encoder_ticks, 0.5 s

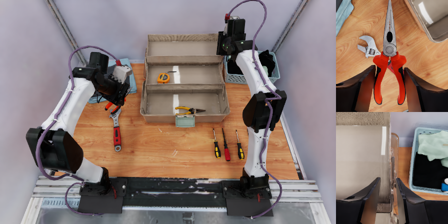R joints 9 128 129 -34 6 4, 606 -228 230, 84 1 -54, 2 -100 0, 26. L joints -5 89 83 -58 13 26, 337 250 183, 39 -26 -88, -56 -83 0, 47. Camera -114 12 854, 50 2 -86, 2 -100 -2
2149,3499,3519,1664,2119,2095,26,1988,3058,2989,1390,2195,2347,47

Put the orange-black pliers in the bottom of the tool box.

2149,3499,3519,1664,2119,2095,26,1777,3310,3323,1193,2324,2672,32
